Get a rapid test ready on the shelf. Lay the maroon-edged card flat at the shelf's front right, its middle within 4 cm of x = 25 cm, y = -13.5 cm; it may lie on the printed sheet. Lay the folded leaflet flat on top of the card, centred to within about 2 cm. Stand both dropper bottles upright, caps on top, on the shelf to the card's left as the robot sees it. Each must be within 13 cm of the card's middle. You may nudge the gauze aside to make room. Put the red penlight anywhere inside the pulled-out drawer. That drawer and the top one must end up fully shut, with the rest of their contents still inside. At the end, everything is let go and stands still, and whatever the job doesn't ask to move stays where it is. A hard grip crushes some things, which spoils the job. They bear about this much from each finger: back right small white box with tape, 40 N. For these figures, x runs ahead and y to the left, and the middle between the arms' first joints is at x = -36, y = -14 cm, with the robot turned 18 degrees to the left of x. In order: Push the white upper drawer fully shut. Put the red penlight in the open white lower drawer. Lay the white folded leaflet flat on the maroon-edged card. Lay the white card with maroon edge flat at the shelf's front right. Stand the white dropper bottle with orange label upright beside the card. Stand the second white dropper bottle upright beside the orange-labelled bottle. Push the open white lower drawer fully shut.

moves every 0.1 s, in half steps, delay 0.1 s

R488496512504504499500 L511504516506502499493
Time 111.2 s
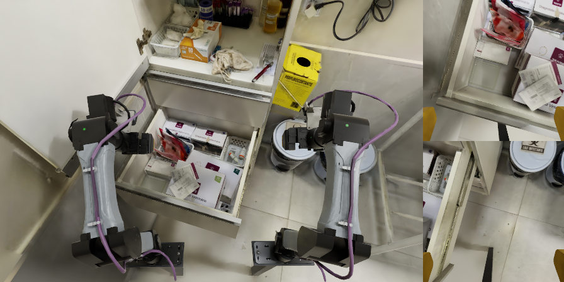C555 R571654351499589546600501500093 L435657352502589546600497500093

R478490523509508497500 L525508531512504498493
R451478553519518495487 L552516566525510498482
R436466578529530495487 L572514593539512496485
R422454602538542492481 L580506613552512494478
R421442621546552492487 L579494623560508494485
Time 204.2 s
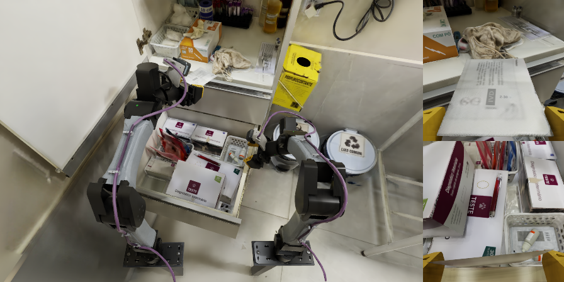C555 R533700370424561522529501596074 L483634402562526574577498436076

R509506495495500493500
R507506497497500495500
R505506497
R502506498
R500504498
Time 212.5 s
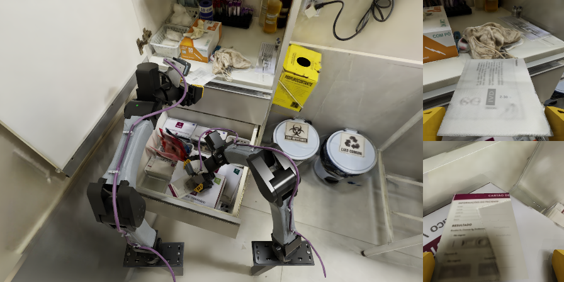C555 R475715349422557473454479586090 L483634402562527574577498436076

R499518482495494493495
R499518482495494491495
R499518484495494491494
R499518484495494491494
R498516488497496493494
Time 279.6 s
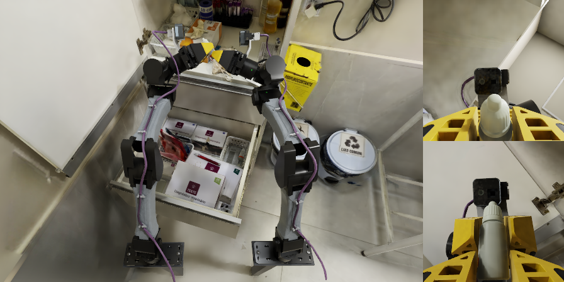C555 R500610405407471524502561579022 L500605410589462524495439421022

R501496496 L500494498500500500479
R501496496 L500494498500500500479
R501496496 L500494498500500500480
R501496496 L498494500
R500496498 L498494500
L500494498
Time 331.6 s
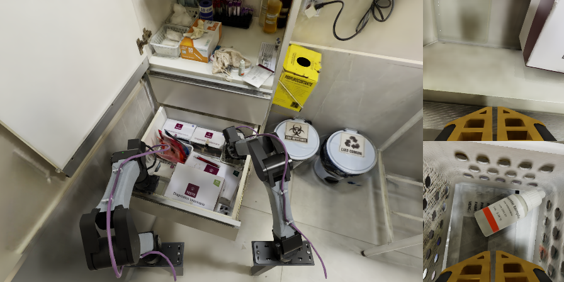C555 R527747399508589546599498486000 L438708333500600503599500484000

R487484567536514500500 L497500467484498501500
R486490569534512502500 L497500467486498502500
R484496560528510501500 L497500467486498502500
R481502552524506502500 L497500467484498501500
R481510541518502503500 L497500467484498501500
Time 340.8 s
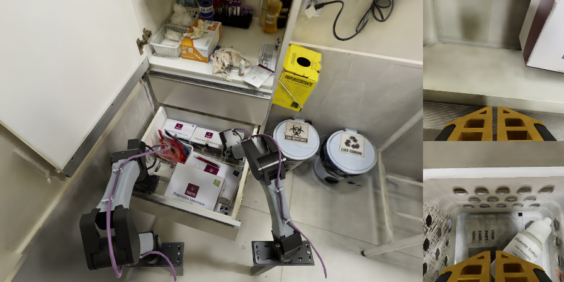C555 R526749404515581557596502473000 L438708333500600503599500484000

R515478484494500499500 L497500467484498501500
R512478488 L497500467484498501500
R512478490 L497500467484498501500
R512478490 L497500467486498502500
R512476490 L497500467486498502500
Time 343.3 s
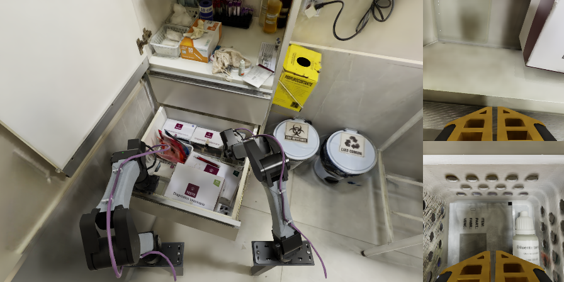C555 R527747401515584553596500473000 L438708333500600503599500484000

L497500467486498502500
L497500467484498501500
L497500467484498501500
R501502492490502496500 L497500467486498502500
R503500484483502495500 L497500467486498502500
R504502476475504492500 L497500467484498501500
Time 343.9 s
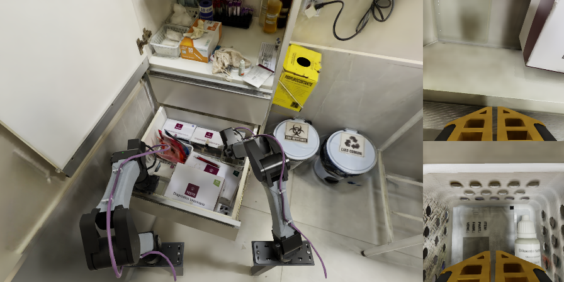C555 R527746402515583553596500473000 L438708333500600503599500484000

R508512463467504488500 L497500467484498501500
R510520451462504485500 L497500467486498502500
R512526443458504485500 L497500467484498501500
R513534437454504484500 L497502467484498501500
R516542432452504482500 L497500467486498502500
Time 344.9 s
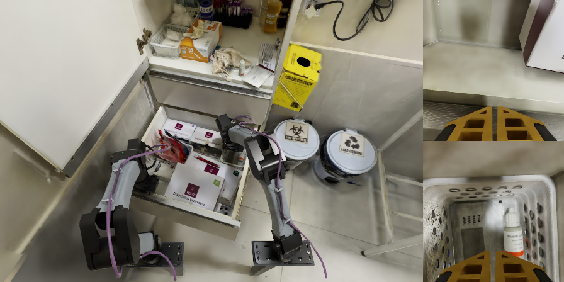C555 R527739401524592532594487467000 L438708333500600503599500484000

R519562422444504481500 L497500467484498501500
R520560418444504482500 L497500467484498501500
R520560416442504482500 L497500467486498502500
R520560416442504482500 L497500467486498502500
R518558418442502482500 L497500467484498501500
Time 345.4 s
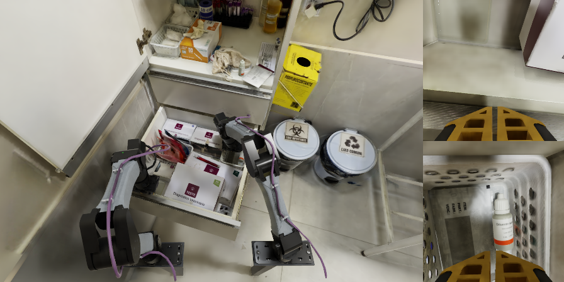C555 R528740398531594515591475467000 L438708333500600503599500484000

R515556423451502488500 L497502467484498501500
R514552431459500491500 L497500467486498502500
R511548437467500492500 L497500467486498502500
R510544441468500495500 L497502467484498501500
R508546442470500495500 L497500467484498501500
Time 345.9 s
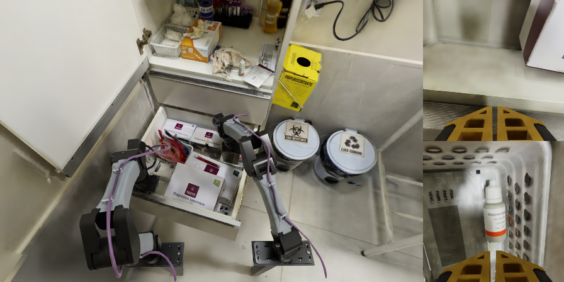C555 R529742396535593506590468469000 L438708333500600503599500484000

R508546442470500495500 L497500467486498502500
R507542448472500495500 L497500467486498502500
R505528458478500496500 L497500467484498501500
R503510472486500498500 L497500467484498501500
R502496488 L497500467484498501500
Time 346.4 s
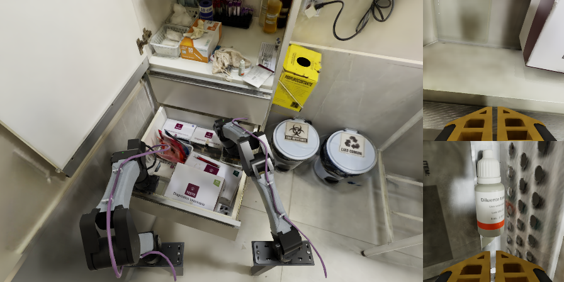C555 R530748390537593495589463473000 L438708333500600503599500484000

R501494496 L497500467486498502500
R500494502 L497500467486498502500
R499496504 L497500467484498501500
R499496504 L497500467484498501500
R499496504 L497502467484498501500
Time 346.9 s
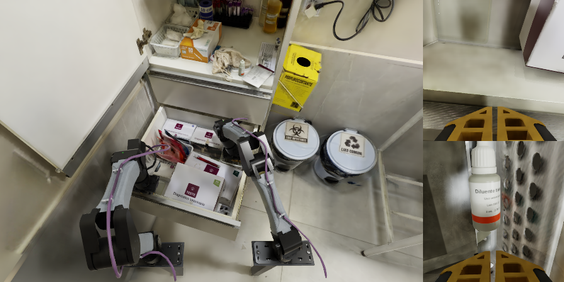C555 R531748388537593492589462474000 L438708333500600503599500484000

R499496504 L497500467486498502500
R499498504 L497500467484498501500
R499498504 L497500467484498501500
R499498504 L497500467486498502500
R499498504 L497500467484498501500
R499498504 L497500467484498501500
R499498504 L497500467484498501500
R499498504 L497500467486498502500
R497498504 L497502467484498501500
R497498504 L497500467484498501500
R502508502 L497500467484498501500
R504520503 L497500467484498501500
R504530503 L497500467484498501500
R504540501 L497500467484498501500
R506542503507496497500 L497500467484498501500
R509542506509494493500 L497500467484498501500
R513540506512492492500 L497500467484498501500
R515526517516490490500 L497500467486498502500
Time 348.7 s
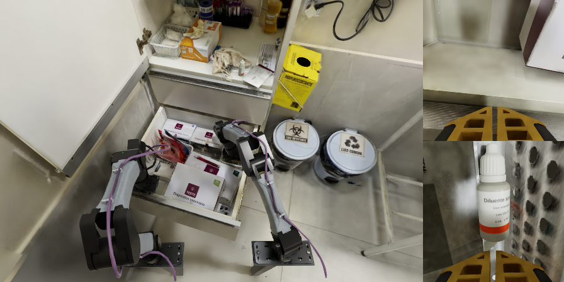C555 R530751390536593496589464472000 L438708333500600503599500484000

R516518523518490491500 L497500467486498502500
R514508527518490491500 L497500467484498501500
R511498530515490492500 L497500467484498501500
R511494528511492494500 L497500467486498502500
R510494522507492495500 L497500467484498501500
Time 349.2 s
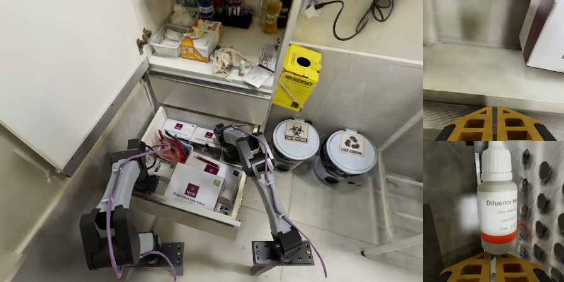C555 R532755392539592503589464472000 L438708333500600503599500484000

R507494517505494495500 L497500467484498501500
R508494515505494495500 L497500467486498502500
R508494515507494495500 L497500467486498502500
R508494515505494495500 L497502467484498501500
R508494515505494495500 L497500467484498501500
R508494515507496495500 L497500467484498501500
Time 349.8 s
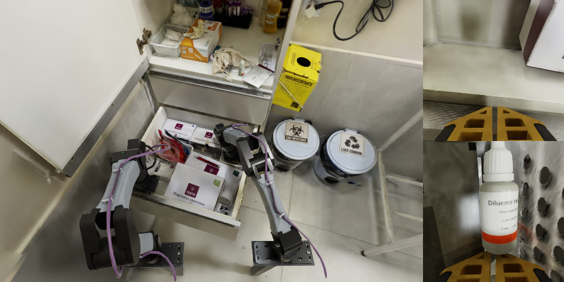C555 R532755392539592503589463473000 L438708333500600503599500484000

R506494515507496495500 L497502467484498501500
R506496513507498497500 L497500467486498502500
R506496513507498497500 L497500467486498502500
R506496511505500497500 L497500467484498501500
R504490513507500497500 L497500467484498501500
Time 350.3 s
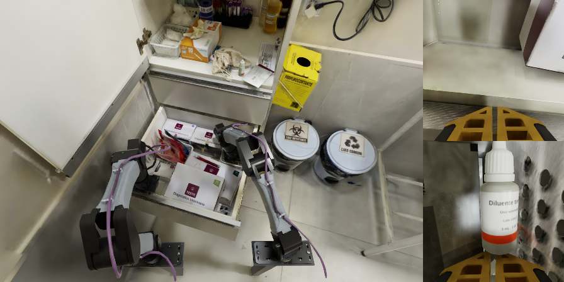C555 R532755392540592504589463475000 L438708333500600503599500484000

R504484515506500499500 L497500467486498502500
R503478517506500499500 L497500467486498502500
R503474519508500499500 L497500467484498501500
R505468521508502501500 L497500467484498501500
R504464525510502502500 L497500467486498502500
R504458527512502504500 L497500467486498502500
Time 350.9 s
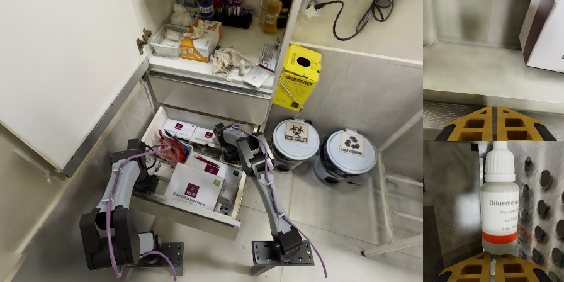C555 R532755392540592504589462476000 L438708333500600503599500484000

R503454531513502504500 L497500467484498501500
R503454529513502504500 L497500467484498501500
R503456529513502504500 L497502467484498501500
R504460527513502504500 L497500467484498501500
R504464525512504504500 L497500467484498501500
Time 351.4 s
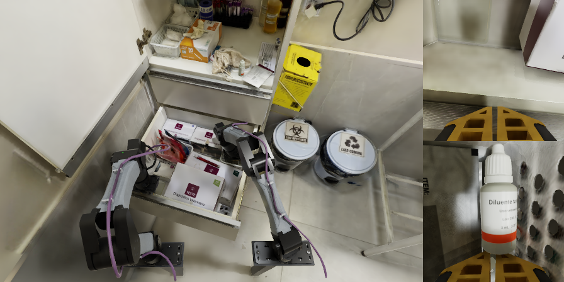C555 R532753393540592504590462477000 L438708333500600503599500484000

R504468523512504504500 L497500467486498502500
R504470523512504504500 L497500467486498502500
R505472521510504504500 L497502467484498501500
R505480519508504503500 L497500467484498501500
R506488515508504503500 L497500467486498502500
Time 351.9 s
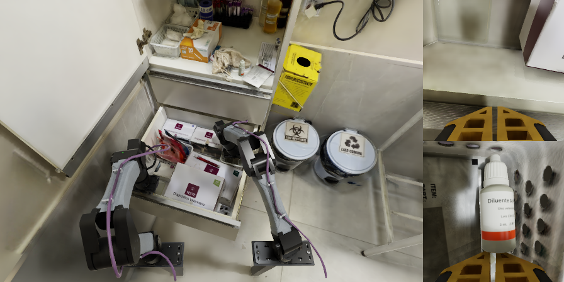C555 R532750394539592506590463476000 L438708333500600503599500484000

R506490515506504503500 L497500467484498501500
R506490515506504503500 L497500467484498501500
R506490513506504503500 L497500467484498501500
R504490513506504503500 L497500467484498501500
R502490514509504506500 L497502467484498501500
R501490516511506508500 L497500467484498501500
R499492516514506511500 L497500467486498502500
R497498516514508513500 L497500467484498501500
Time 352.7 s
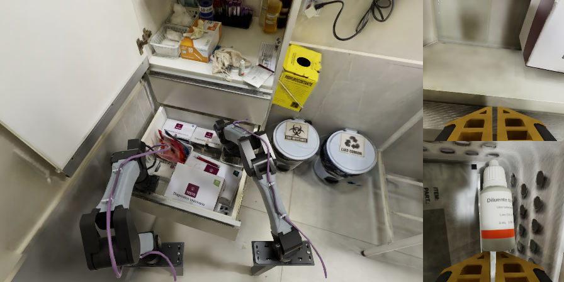C555 R532748395538592508590464475000 L438708333500600503599500484000

R496508512514508514500 L497500467484498501500
R495518503510508516500 L497500467484498501500
R494520501510508516500 L497500467486498502500
R490522500507510517500 L497500467484498501500
R488524500507510519500 L497500467484498501500
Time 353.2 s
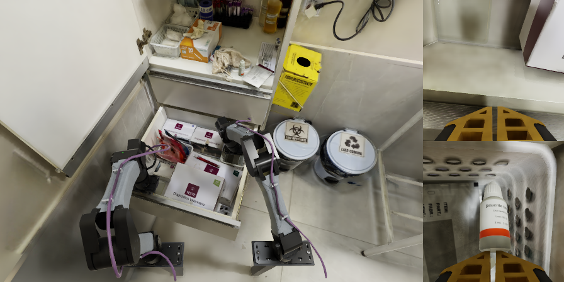C555 R532746398535592516591470471000 L438708333500600503599500484000

R488524498507510519500 L497502467484498501500
R488524498509510522500 L497500467484498501500
R488526498507510521500 L497500467484498501500
R487528496507510521500 L497502467484498501500
R485530495507510521500 L497500467486498502500
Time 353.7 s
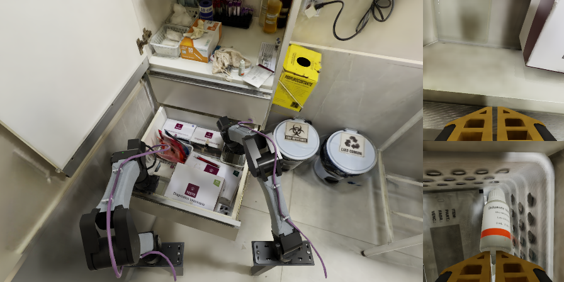C555 R531745399530593521592478467000 L438708333500600503599500484000

R485530493507510521500 L497500467486498502500
R485532491505510521500 L497500467484498501500
R486534489503510521500 L497502467484498501500
R486536486501510520500 L497500467484498501500
R486536486501510520500 L497500467486498502500
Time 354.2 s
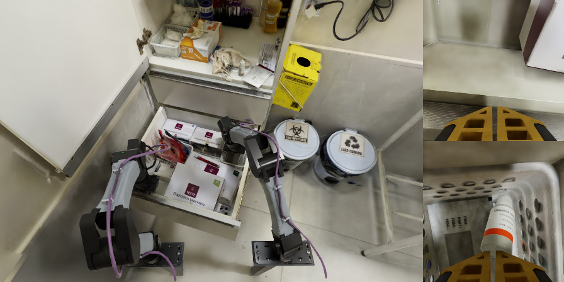C555 R530744401526593528592486463000 L438708333500600503599500484000

R489536484501510520500 L497500467484498501500
R490536484501508518500 L497502467484498501500
R493536483501508518500 L497500467486498502500
R493536483501508518500 L497502467484498501500
R493536483501508516500 L497500467484498501500
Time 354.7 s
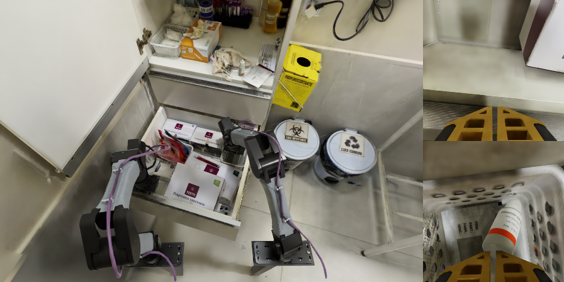C555 R528745403520592535591495460000 L438708333500600503599500484000

R493536483499508516500 L497500467484498501500
R495536483499508516500 L497502467484498501500
R494536485500508514500 L497500467486498502500
R492534487502506512500 L497500467484498501500
R491534490502506511500 L497502467484498501500
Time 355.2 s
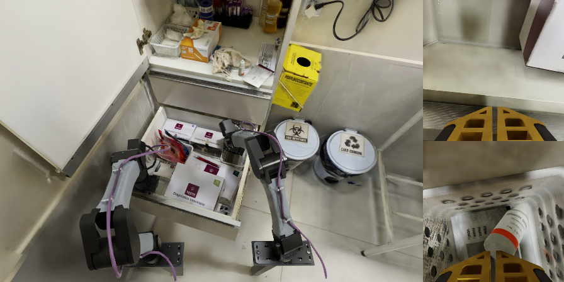C555 R527745404516590541591503458000 L438708333500600503599500484000

R491534494505506509500 L497500467484498501500
R493532493501504506500 L497500467484498501500
R494532489499504506500 L497500467486498502500
R496532489 L497500467486498502500
R496532489 L497500467484498501500
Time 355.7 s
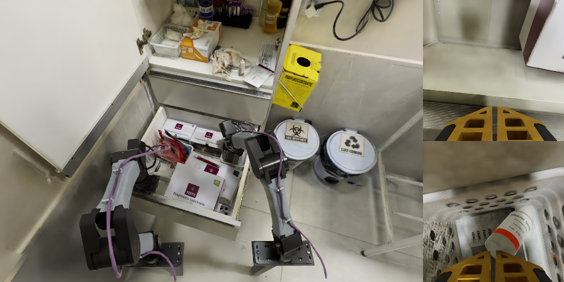C555 R526745405515589543590506456000 L438708333500600503599500484000

R496532489 L497500467484498501500
R496532489 L497502467484498501500
R496532489 L497500467484498501500
R496532489 L497500467486498502500
R496530487 L497500467486498502500
R498530488 L497502467484498501500
R498530486 L497500467484498501500
R496530487496498501500 L499502467484498501500
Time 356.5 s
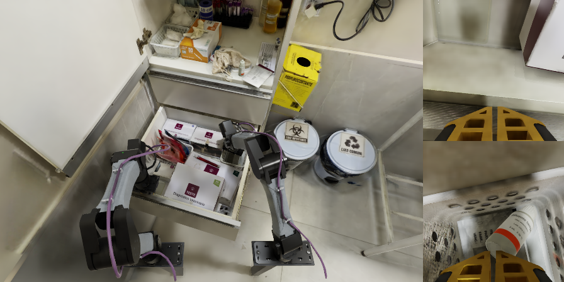C555 R526745405515589544589507456000 L438708333500600503599500484000

R494532487 L497500467486498502500
R494532489496494499500 L497500467484498501500
R492532488496494499500 L497500467484498501500
R490532488496492497500 L497500467484498501500
R488532490496490497500 L497500467484498501500
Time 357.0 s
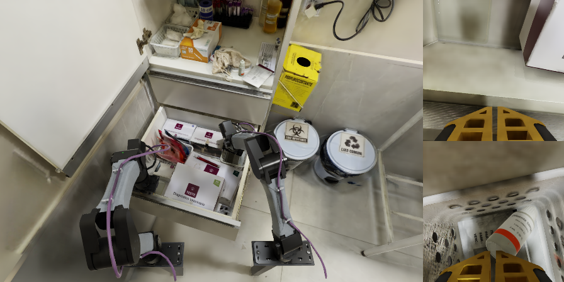C555 R526746405515588545589508456000 L438708333500600503599500484000

R488532490496488497500 L497502467484498501500
R485532491497486495500 L497500467486498502500
R485532491497486495500 L497500467486498502500
R486532489496488497500 L497500467484498501500
R486532489496488497500 L497500467484498501500
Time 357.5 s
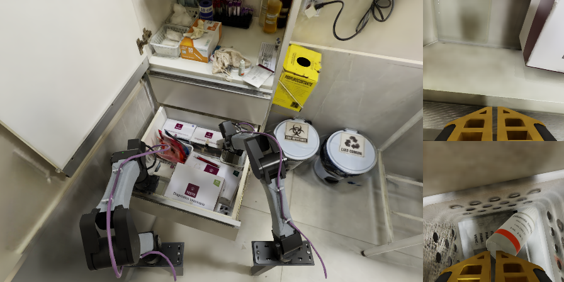C555 R526746406515588546590507457000 L438708333500600503599500484000

R486532489496490499500 L497500467484498501500
R486532489496490499500 L497500467486498502500
R486532489494490499500 L497502467484498501500
R486532489494490499500 L497500467484498501500
R486532489494490499500 L497500467484498501500
R486532489496488497500 L497502467484498501500
R486532489496488497500 L497500467486498502500
R486532489498488498500 L497500467486498502500
R486532489498488498500 L497500467484498501500
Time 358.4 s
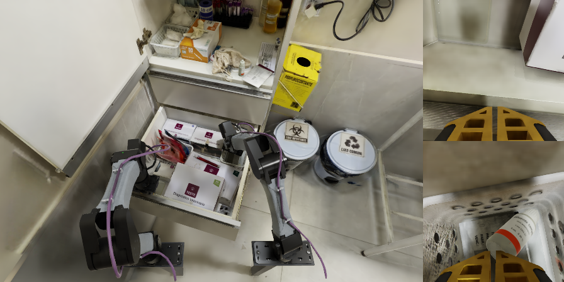C555 R526746406515587547590507458000 L438708333500600503599500484000

R486532487498488498500 L497500467484498501500
R486530486496488497500 L497502467484498501500
R488530486496488497500 L497502467484498501500
R489528484496490497500 L497500467486498502500
R493526483496494497500 L497500467484498501500
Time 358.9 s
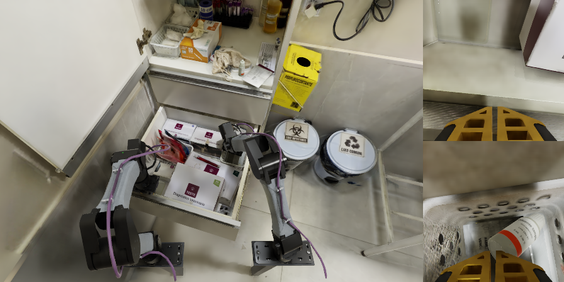C555 R525746407514585551592508462000 L438708333500600503599500484000

R497526481494496497500 L497500467484498501500
R499524482494496497500 L497500467484498501500
R501520482494498497500 L497500467486498502500
R503516484496498497500 L497500467486498502500
R504512487 L497502467484498501500
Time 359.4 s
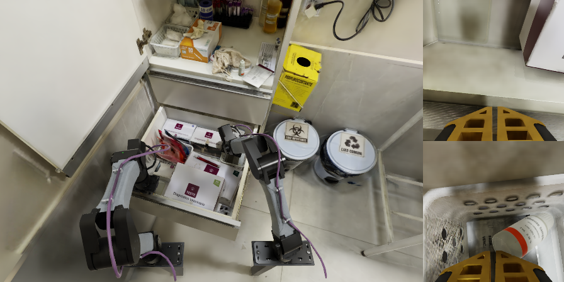C555 R524748407512584552593508465000 L438708333500600503599500484000

R506510491 L499500467484498501500
R505506495 L497500467484498501500
R507502497 L497502467484498501500
R505502497 L497500467486498502500
R504502499 L497502467484498501500
R504502499 L497502467484498501500
R504500499 L497500467484498501500
R504500499 L497500467484498501500
R504500499 L497500467484498501500
R504500499 L497502467484498501500
R504500499 L497500467486498502500
R504500499 L497500467484498501500
R503500496 L497500467484498501500
R503500494 L497500467484498501500
R503500494498502500500 L497502467484498501500
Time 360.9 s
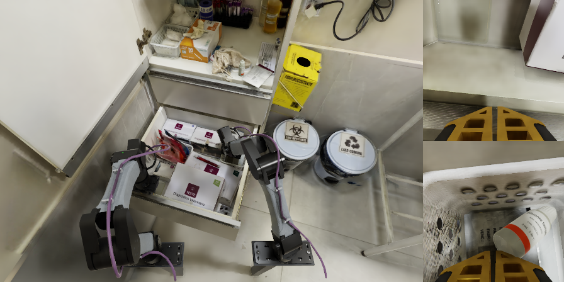C555 R523749405512585552594507466000 L438708333500600503599500484000

R503500492 L497500467484498501500
R505500493496504499500 L497500467484498501500
R505500493 L497500467484498501500
R503498494 L497502467484498501500
R503498494 L497502467484498501500
R503498494 L497500467486498502500
R503498494 L497502467484498501500
R503498494 L497500467484498501500
R503498494 L497500467484498501500
R503498496 L497500467484498501500
R503496494 L497500467484498501500
R501496496 L497500467486498502500
R501494496498502500500 L497502467484498501500
R499494496498500500500 L497500467484498501500
R499492496 L497500467484498501500
R496492497 L497502467484498501500
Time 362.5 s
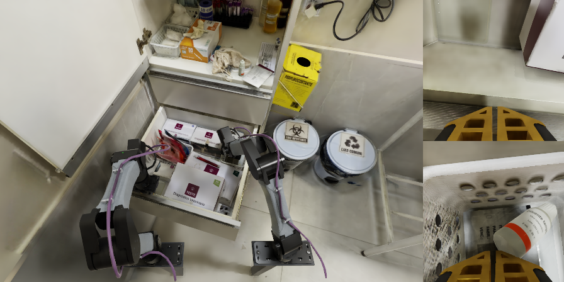C555 R523750404512585551594507466000 L438708333500600503599500484000

R496490497498498502500 L497502467484498501500
R494490497 L497500467484498501500
R494488497 L497502467484498501500
R492486499498496502500 L497502467484498501500
R492486499 L497502467484498501500
R490484500 L497500467484498501500
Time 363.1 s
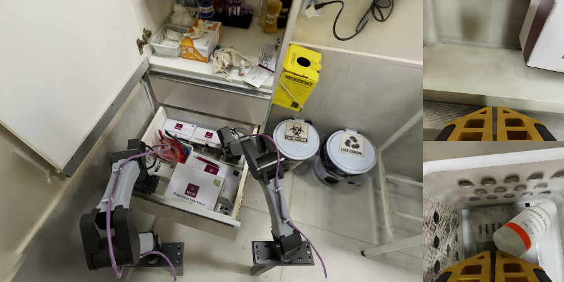C555 R523750404513585550594506467000 L438708333500600503599500484000

R489482502 L497500467486498502500
R488480502502494502500 L497500467484498501500
R487478506501494504500 L497502467484498501500
R485478506501494504500 L499502467484498501500
R485476508503494505500 L497500467484498501500
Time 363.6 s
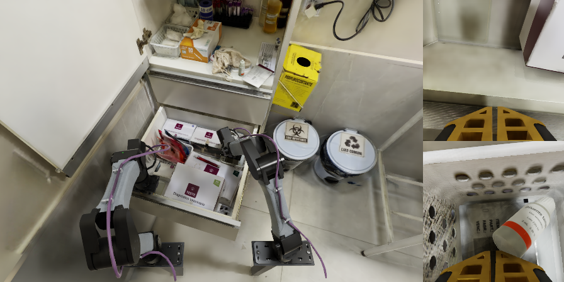C555 R523751403513586549594505467000 L438708333500600503599500484000

R487476508503494505500 L497500467484498501500
R486476510503494505500 L497502467484498501500
R484476510503494505500 L497500467484498501500
R486476510503494505500 L497500467484498501500
R486474512505494505500 L497502467484498501500
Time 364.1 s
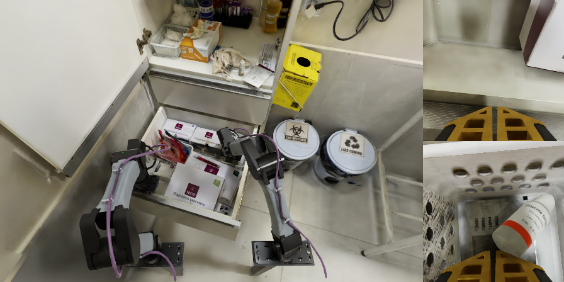C555 R523751402513587548594504467000 L438708333500600503599500484000

R486474514505496505500 L497500467484498501500
R487474514507498505500 L497500467486498502500
R487474516507498505500 L499500467484498501500
R487474516507498505500 L497500467484498501500
R487476514507498505500 L497502467484498501500
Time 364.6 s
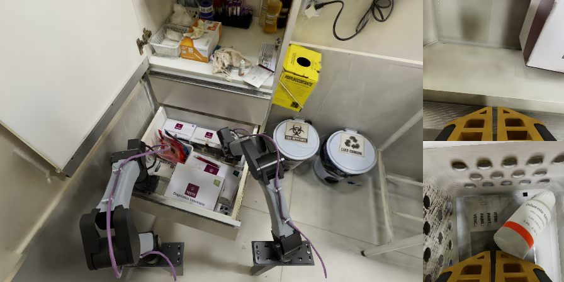C555 R523751401513588547595503469000 L438708333500600503599500484000

R490480512508500503500 L499502467484498501500
R492488511 L497500467484498501500
R495496507 L497502467484498501500
R495498507 L497502467484498501500
R495498507 L497500467484498501500
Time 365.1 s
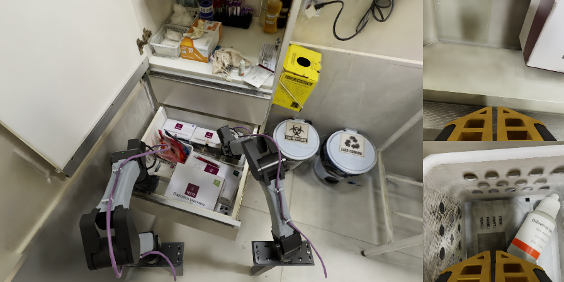C555 R523748402511587548595505469000 L438708333500600503599500484000

R497498508 L497500467484498501500
R499498508 L497502467484498501500
R499498506 L497502467484498501500
R499500504 L497502467484498501500
L497500467484498501500
L499500467484498501500
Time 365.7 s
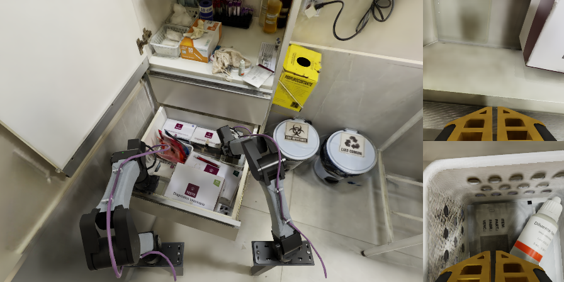C555 R522748403511586550595506469000 L438708333500600503599500484000

L497500467484498501500
L497502467484498501500
L497500467486498502500
L497500467484498501500
R507496495498506500514 L497502467484498501500
R512488492498514500507 L497500467484498501500
R516484490498520498506 L497500467484498501500
R520482487497522495500 L497502467484498501500
R521484483497524495506 L497502467484498501500
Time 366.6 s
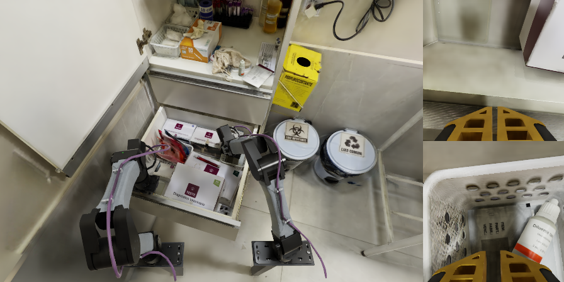C555 R523747404513586550593507464007 L438708333500600503599500484000

R519486481495526495500 L499500467484498501500
R518488479495526495507 L497502467484498501500
R515490480495526495505 L497500467484498501500
R514496476495524495508 L497502467484498501500
R515500474493524495506 L499502467484498501500
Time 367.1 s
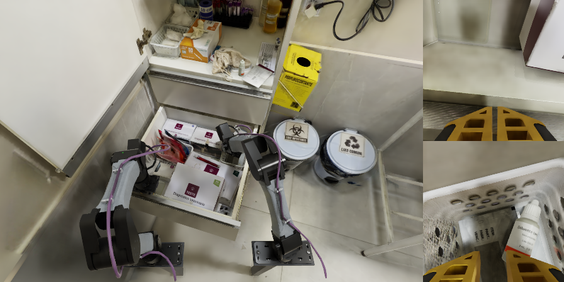C555 R525745404520585549587508451018 L438708333500600503599500484000

R515504472491524492508 L497500467486498502500
R515506472491524492506 L497500467486498502500
R515512470489524492508 L497502467484498501500
R518520465487526492506 L497502467484498501500
R520526463486526489508 L497500467484498501500
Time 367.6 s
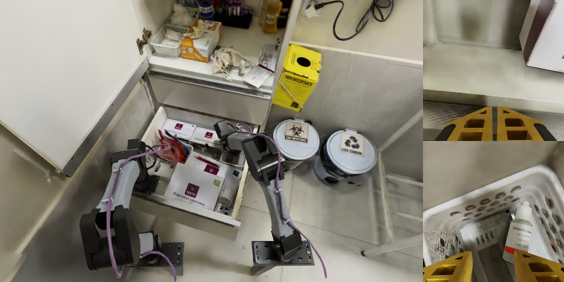C555 R526741405525584547579510440030 L438708333500600503599500484000

R521532461486526489506 L497500467484498501500
R519540459484518489500 L499502467484498501500
R519546457482512487500 L497500467486498502500
R518548456480506486500 L497502467484498501500
R515546460482502487500 L499500467484498501500
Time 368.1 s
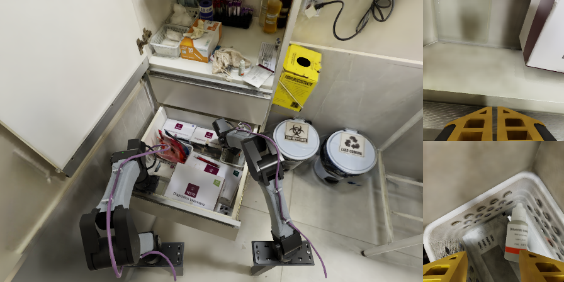C555 R527739405530584546571512431037 L438708333500600503599500484000

R512544464482502489500 L497500467484498501500
R512542465484500489500 L497502467484498501500
R509538469486500489500 L497502467484498501500
R508524479489500492500 L497502467484498501500
R506510487495500495500 L497500467484498501500
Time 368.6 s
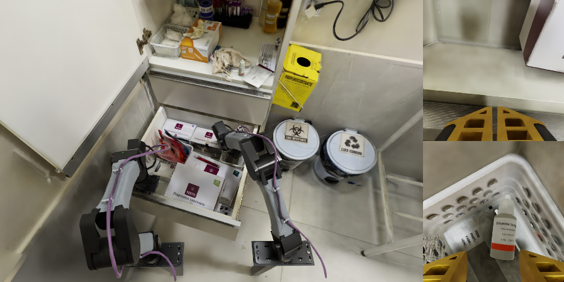C555 R528743402533585541571506430037 L438708333500600503599500484000

R505502495 L499500467486498502500
L497500467486498502500
L497500467484498501500
L497502467484498501500
R504508503495500503500 L497502467484498501500
R505518505493500507500 L497502467484498501500
R507524507492500509500 L497500467484498501500
